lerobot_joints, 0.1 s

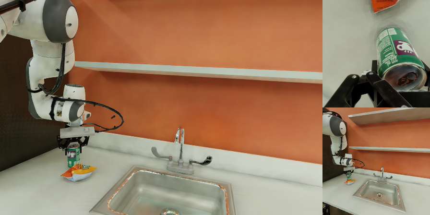R joints 12 40 12 -107 -2 160 -28, 629 287 73, 17 19 -97, -74 67 0, 57. Camera -81 -359 459, 95 28 -16, 29 -96 6
{"j1.pos": 11.8, "j2.pos": 39.9, "j3.pos": 11.8, "j4.pos": -107.5, "j5.pos": -1.9, "j6.pos": 160.0, "j7.pos": -28.1, "grip.pos": 68}

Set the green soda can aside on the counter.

{"j1.pos": 11.7, "j2.pos": 39.5, "j3.pos": 11.9, "j4.pos": -107.8, "j5.pos": -1.9, "j6.pos": 159.8, "j7.pos": -28.1, "grip.pos": 20}
